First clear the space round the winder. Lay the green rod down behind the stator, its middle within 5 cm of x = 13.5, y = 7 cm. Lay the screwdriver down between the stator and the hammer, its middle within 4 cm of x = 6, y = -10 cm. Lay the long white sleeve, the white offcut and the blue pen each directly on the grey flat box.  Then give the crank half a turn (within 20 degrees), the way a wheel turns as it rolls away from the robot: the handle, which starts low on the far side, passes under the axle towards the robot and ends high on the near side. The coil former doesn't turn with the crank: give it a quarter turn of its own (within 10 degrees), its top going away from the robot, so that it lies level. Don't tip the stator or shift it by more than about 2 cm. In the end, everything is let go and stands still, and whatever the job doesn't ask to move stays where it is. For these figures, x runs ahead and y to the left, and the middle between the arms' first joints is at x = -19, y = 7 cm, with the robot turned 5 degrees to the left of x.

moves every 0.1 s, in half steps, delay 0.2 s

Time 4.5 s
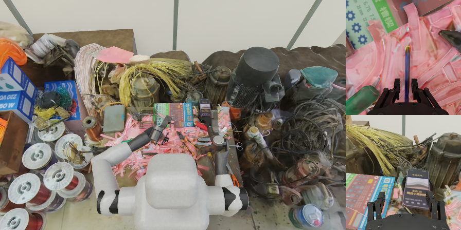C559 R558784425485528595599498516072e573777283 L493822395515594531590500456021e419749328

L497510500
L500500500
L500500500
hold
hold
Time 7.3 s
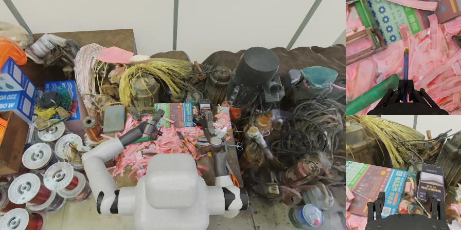C559 R548786420476534591596494527072e575776281 L481809399513594532593500464007e409740329

R443508470491480492500 L428498526500486500493
R445508472491482492500 L428500526500486500493
R443504473493482493500 L428498526500486500493
R442506475493480493500 L428498526500488500493
R442508475492480490500 L428498526501488501493
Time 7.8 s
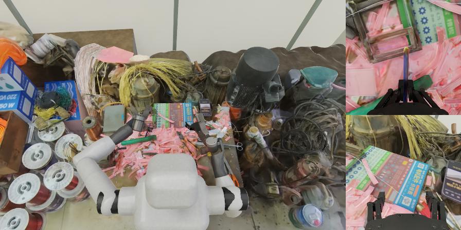C559 R534789412465543583590491543072e579775282 L464809405509594533597499475007e402736326

R445508475492480490500 L426498528501486501493
R442506475493480493500 L428498526500486500493
R444508476493482493500 L428496526500486500493
R442508475491482492500 L426496525500486500493
R442510475491480492500 L428496526500486500493
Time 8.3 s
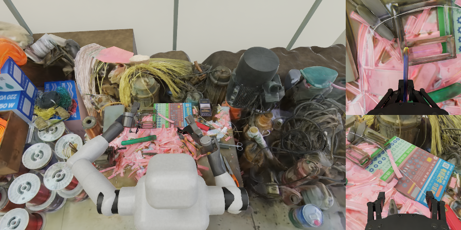C559 R520791406455552572581489558072e581774287 L446809411506594534599499485007e398734324

R444508476492480490500 L426498528501486501493e489480501
R445512477492482490500 L428498526501486501493e490478502
R445512477491482492500 L423498525500486503493
R444512476491480492500 L425498527500486500493
R442512478491480492500 L426498525500486500493
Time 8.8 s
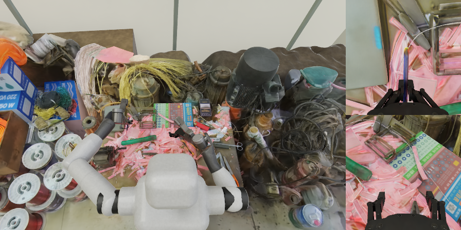C559 R506794399448561560569489571072e581773294 L429808417502594534600499497007e395730323

R444512479491482492500 L426498525500486500493
R448510480491482492500 L428498526500486500493
R452510478493480493500 L429504525500488500493
R456510480493482493500 L432510525500490500493
R461514478491482492500 L435524522499492501493
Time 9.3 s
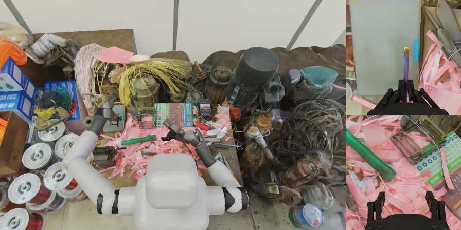C559 R492797393443569545555491583072e579770304 L411808423498594534600499508007e396728325

R462512476491480492500 L439532520
R469514478492482490500 L454536515
R473514476492482490500 L462532512
R477514474491482492500 L479528508
R482514475491482492500 L489522503
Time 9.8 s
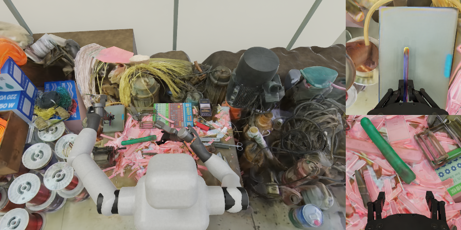C559 R483801387442576530540495591072e578767314 L397814428497594533599499512007e400728329

R485514475491482492500 L499510501501500501514
R486514477491480492500 L500504500501502501513
R490514478491482489500 L500500500500502500511
R493514481491486486500 L499496501
R493512481491486486500 L499482501
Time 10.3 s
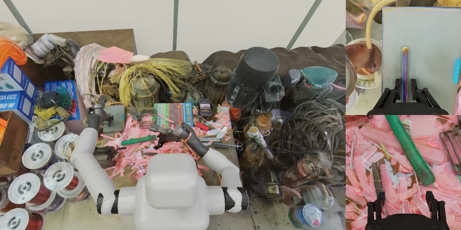C559 R479805380444582513524501597072e577761322 L395818429496594534599500512018e402728331

R495512482489486488500 L501468501
R499510486491488489500 L501452493e469472483
R501506490492490490500 L501446487e462470476
R501504493494494492500 L498452485
R500504497497496494500 L502462489
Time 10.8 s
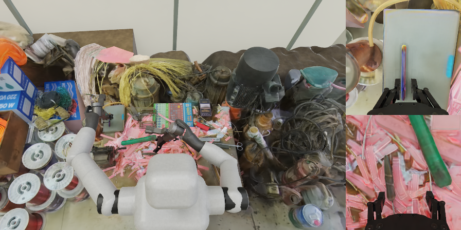C559 R477807375452588500513508599072e574756330 L395811428496594533599499512019e399725329

R500504497498496496500 L503474494
R500504492495492493500 L501488499
R499506486491488489500 L501496501
R498508487489486488500
R501508490489486488500 Le497486503
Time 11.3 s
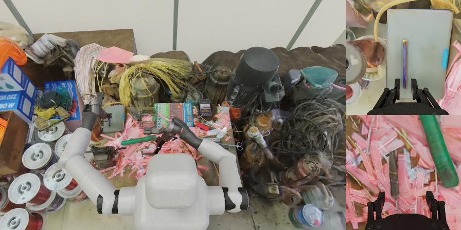C559 R477809372457590493508512599072e572752334 L395804425496594534599500512019e395722325

R501506496494492492500e489464527 Le497484503
R501504496494492492500e485460529 L494498500
R505508494494488486500
R504506493491486486500
R501506493491486486500
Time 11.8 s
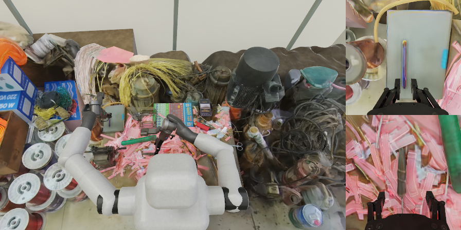C559 R477810369467592481499520598072e567743341 L395804426496594534599500512019e395721326

R503504500495492490500e474466520
Re491478510
R505502507
hold
hold
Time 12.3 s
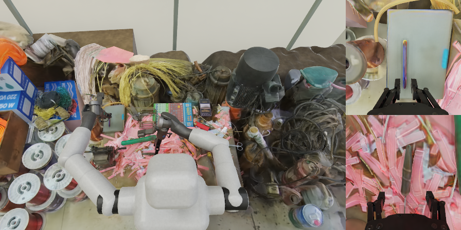C559 R477811368475593474494525597072e561737345 L395804425496594534599500512019e394721326

hold
R497506500500500500461
R494510497500502500461
R494514495500502500472
R494514492499502501491e497492503
R493514493e496490504
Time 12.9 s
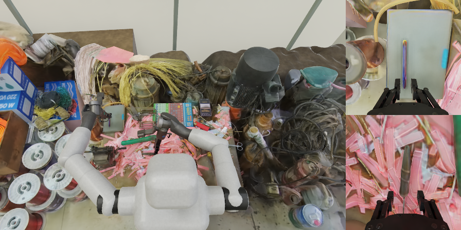C559 R477812368475594475494525597039e560737345 L395804425496594534599500512019e394720326

R500512500
R497510497
R493510493499502499500
R494514492
R494516492500502500500
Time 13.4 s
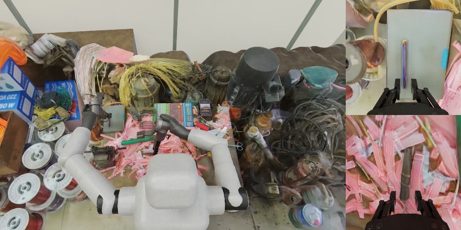C559 R475815367475593475495525597034e559736345 L395804425496594534599500512019e394720326

R493516493
R494512492497502500500e496494502
R496510496e496490504
R504512504
R500510500
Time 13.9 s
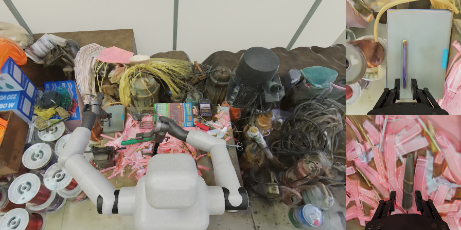C559 R473818365474593474496526597034e558738345 L395804425496594534599500512019e394720326

R500508497
R500510497
R500510497
R500510497
R500500500
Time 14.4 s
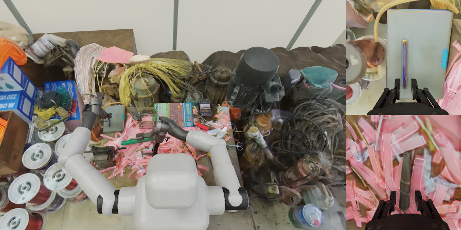C559 R474820366474593475497525597034e557737345 L395804425496594534599500512019e394720326

hold
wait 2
R500502500
R500504500
R500504500500500500467
R500506500500500500467
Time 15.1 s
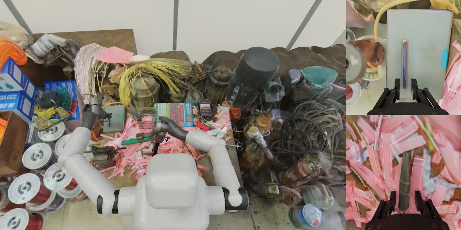C559 R474820366474593474497526597033e556737345 L395804425496594534599500512019e394720326

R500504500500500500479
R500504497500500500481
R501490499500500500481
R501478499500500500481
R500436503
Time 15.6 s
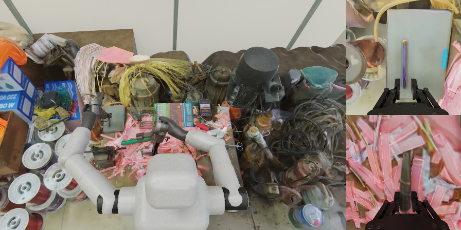C559 R474820366474593474496526597020e556737345 L395804425496594534599500512019e394720326

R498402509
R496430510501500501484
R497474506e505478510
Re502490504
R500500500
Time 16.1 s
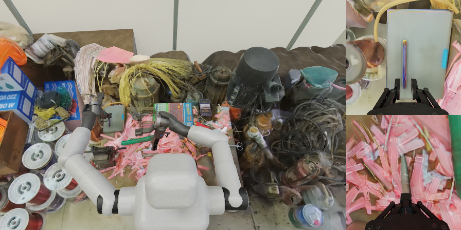C559 R474807367474593474497526597000e559731348 L395804425496594534599500512019e394720326

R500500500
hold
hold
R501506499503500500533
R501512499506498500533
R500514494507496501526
